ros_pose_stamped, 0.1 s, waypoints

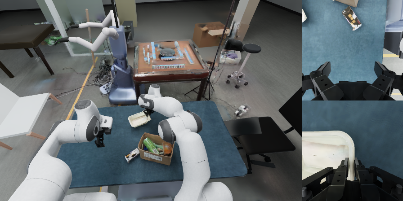R 687 -23 70, -8 21 -97, 36 -90 -22, 10. L 338 243 318, 3 0 -100, -100 1 -3, 85. Camera -89 -46 1090, 68 -1 -73, -5 -100 -3
right_pose: {position: {x: 0.6868, y: -0.0232, z: 0.0699}, orientation: {x: -0.976, y: -0.189, z: 0.019, w: 0.110}}
right_gripper: {position: 0.0103}
left_pose: {position: {x: 0.3383, y: 0.2426, z: 0.3182}, orientation: {x: -0.705, y: 0.709, z: -0.012, w: 0.011}}
left_gripper: {position: 0.0849}

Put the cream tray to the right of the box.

right_pose: {position: {x: 0.6815, y: -0.0339, z: 0.0908}, orientation: {x: -0.969, y: -0.220, z: 0.025, w: 0.110}}
right_gripper: {position: 0.0005}
